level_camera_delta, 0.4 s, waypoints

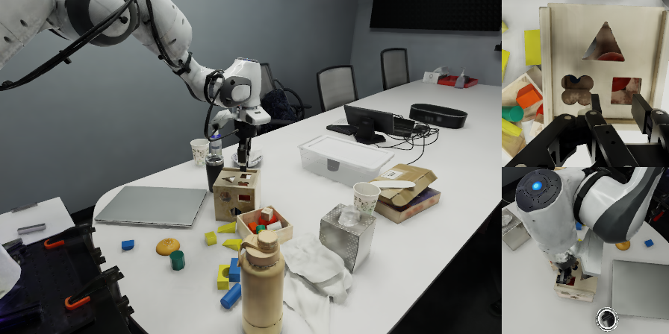R -28 465 950, -5 100 0, 14 1 99, 37. Camera 646, -1 44 90, 100 1 0

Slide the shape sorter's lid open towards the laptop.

R505506520499503494501
